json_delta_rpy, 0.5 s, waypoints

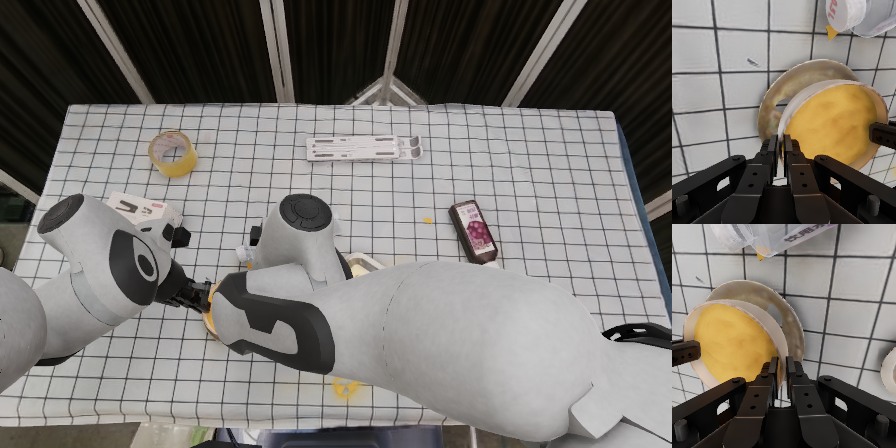R 355 164 68, -21 28 -94, 11 -95 -31, 7. L 343 282 63, -16 -32 -94, 10 -95 30, 6. Camera 216 21 858, 37 2 -93, 9 -100 1

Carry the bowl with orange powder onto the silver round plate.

{"right": {"position": {"x": 1.0, "y": -0.3, "z": -5.4}, "rotation": {"roll": -0.2, "pitch": -0.3, "yaw": -1.2}, "grip": 0.00}, "left": {"position": {"x": 1.8, "y": 0.3, "z": 0.0}, "rotation": {"roll": -0.5, "pitch": -0.8, "yaw": -0.3}, "grip": 0.01}}
